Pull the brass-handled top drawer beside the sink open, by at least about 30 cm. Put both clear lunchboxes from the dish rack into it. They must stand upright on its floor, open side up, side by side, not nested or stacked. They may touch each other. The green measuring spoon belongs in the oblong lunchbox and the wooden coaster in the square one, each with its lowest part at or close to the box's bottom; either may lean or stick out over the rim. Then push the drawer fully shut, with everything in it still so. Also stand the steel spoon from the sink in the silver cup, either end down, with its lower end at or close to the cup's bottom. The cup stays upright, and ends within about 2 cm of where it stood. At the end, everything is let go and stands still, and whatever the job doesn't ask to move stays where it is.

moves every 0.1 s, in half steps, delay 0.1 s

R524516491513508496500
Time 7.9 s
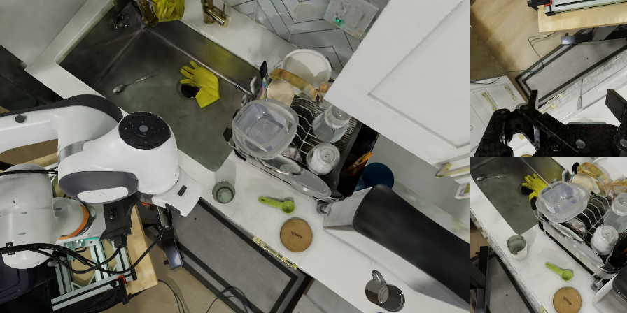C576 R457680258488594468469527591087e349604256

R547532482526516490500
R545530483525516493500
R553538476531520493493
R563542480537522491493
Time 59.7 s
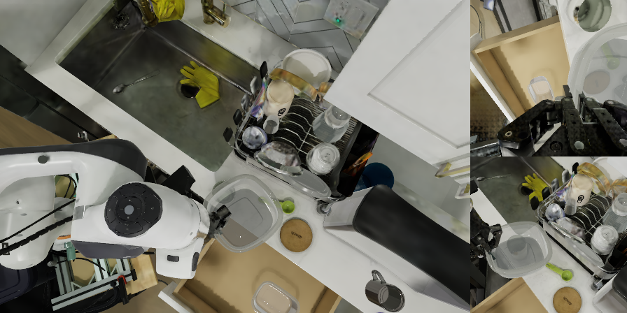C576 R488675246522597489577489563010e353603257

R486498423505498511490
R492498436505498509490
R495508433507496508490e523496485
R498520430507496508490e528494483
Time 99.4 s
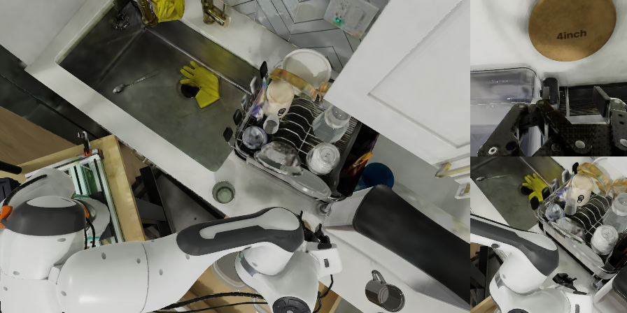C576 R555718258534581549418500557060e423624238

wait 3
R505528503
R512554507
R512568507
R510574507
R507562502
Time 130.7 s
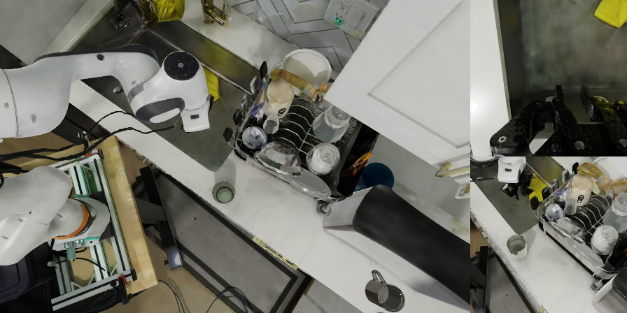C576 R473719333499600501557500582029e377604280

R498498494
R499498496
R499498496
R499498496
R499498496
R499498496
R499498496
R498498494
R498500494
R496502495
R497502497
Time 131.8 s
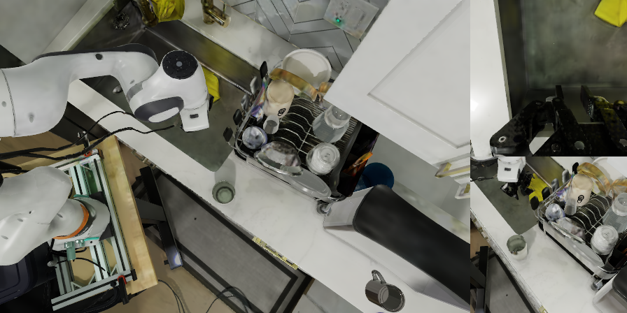C576 R473719332500600500557500582029e376604281

hold
hold
hold
hold
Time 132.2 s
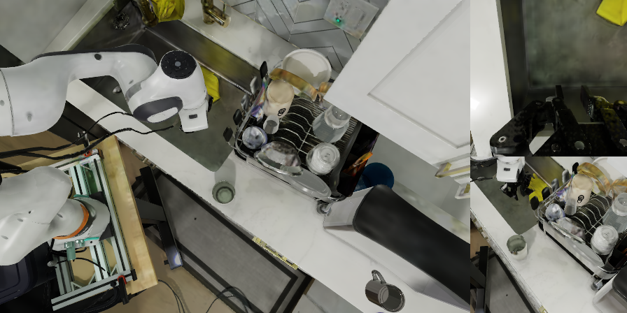C576 R472719332500600499557500582029e376604281

R487522518501494502500
R475544536501488502500
R465564552500482500500
R473558550502484501500
R471562556507482502500
R472562560507480504500
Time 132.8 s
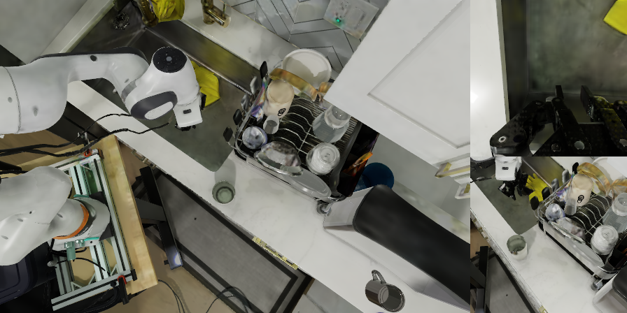C576 R467726336502600495550503587029e379604280

R468570568509478504500
R473554564512484507500
R465554573515484510500
R462554578515482510500
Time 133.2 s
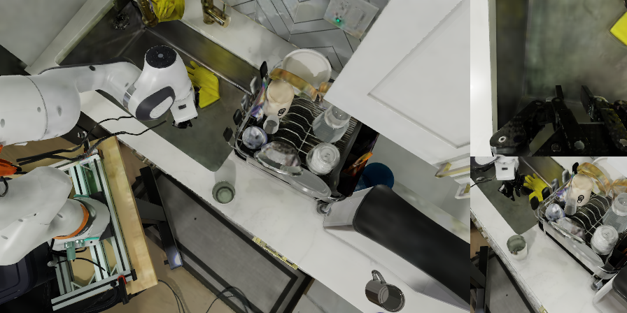C576 R463735340504600493541505591029e389604275

R452560587513478509500
R460548576513484509500
R455548576511482509500
R458546577510480507500
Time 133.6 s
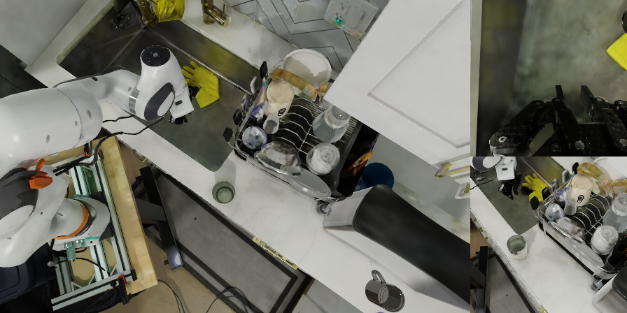C576 R456742347504600494532505595029e400607272

R453550582510478505500
R463538571510484507500
R457540573509482508500
R455542576508480506500
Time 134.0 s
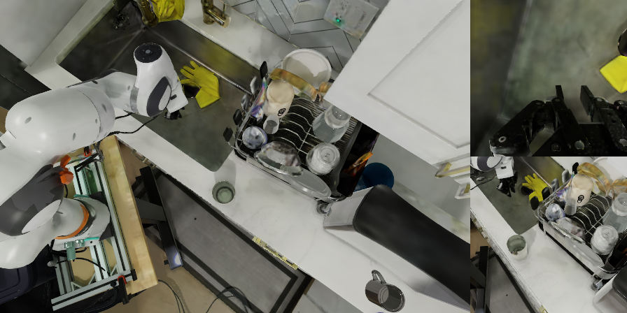C576 R449748354504600494522505597029e407610273

R446548585508478506500
R455540574508484506500
R449540575509482508500
R447542576506480507500
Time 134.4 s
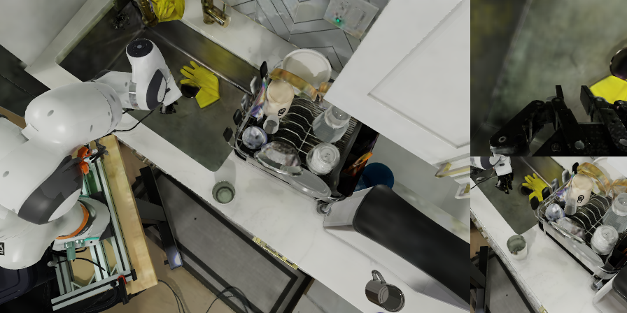C576 R442753361505600494512505599029e412614277

R441546582506476507500
R449538569506482507500
R444538571507482508500e542542538
R442536571504480507500
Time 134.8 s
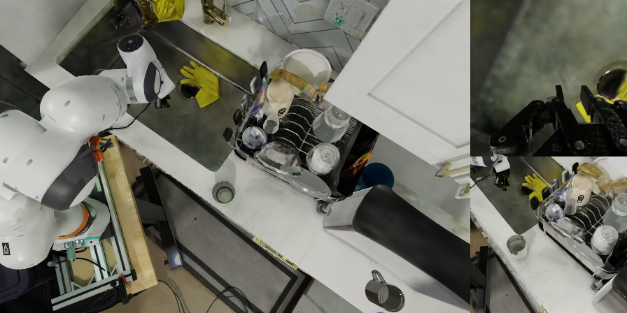C576 R435758368505600495501505600029e415617282

R435538577504476505500
R447532568504482505500
R442536567504482507500
R441538567502480506500
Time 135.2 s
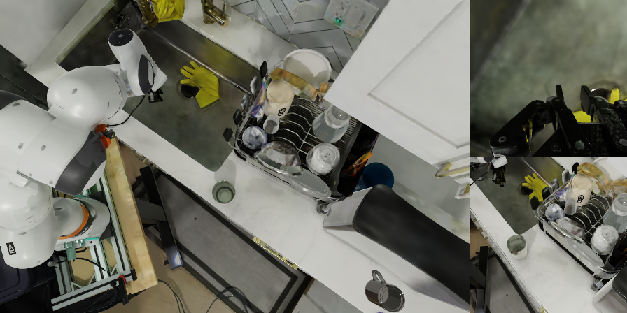C576 R427761376506600495490505599029e417621288

R432542574502476506500
R443536562502482506500
R440538565502482508500
R439540568502480506500
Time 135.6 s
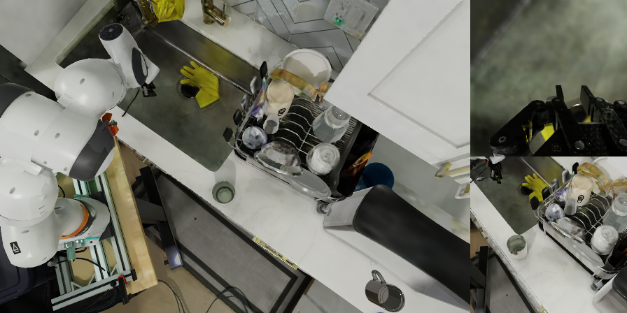C576 R418764383507600496479506598029e418625294

R432542574502476506500
R443538562502482506500
R443538569500482506500
R445540575500482506500
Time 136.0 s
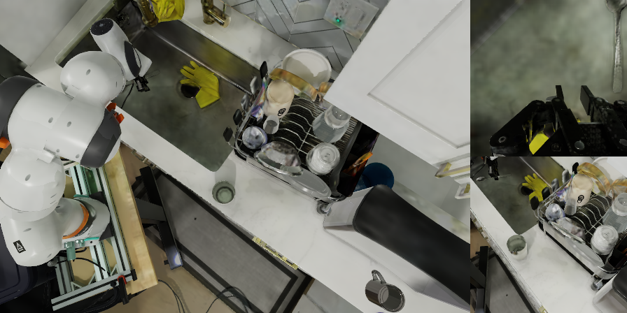C576 R410767390507600496469506595029e418629301

R444540581500480506500
R451538568500484506500e508560556
R456538565500484508500e506558550
R465536558500486508500
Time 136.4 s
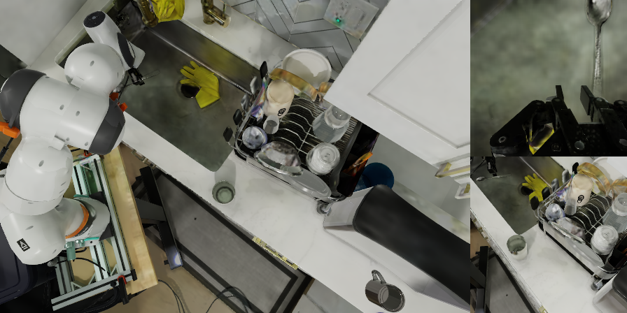C576 R404770399508600496463507593029e418634307

R470532555500486508500
R472528548500488508500
R475528543500490506500
R477526536500492506500
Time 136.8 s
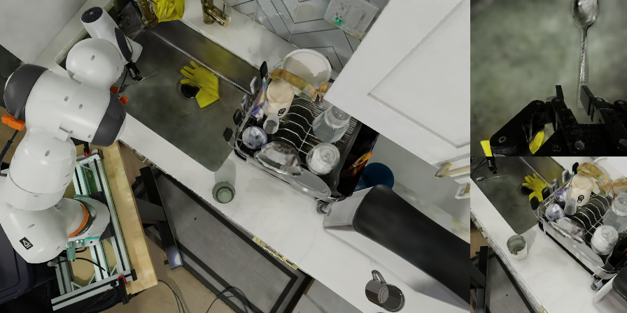C576 R401772404508600497459506591029e416638312

R478526533500492506500
R478526531500492506500
R480526531500492506500
R480526531500490506500
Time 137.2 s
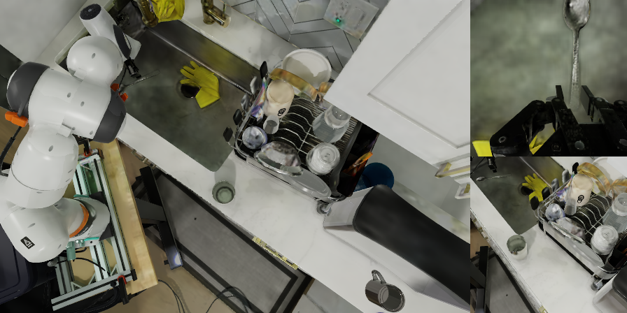C576 R400773407508600497458507590029e416640314

R483524526500492506500
R485522521500494506500
R488522516500494506500
R489520514500494506500
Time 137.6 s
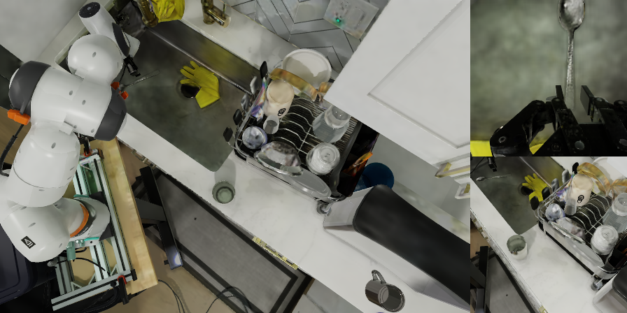C576 R399773409508600497456507590029e416641315

R489520512500494506500
R489520512500494506500
R489518512500496506500
R490512509500498506500
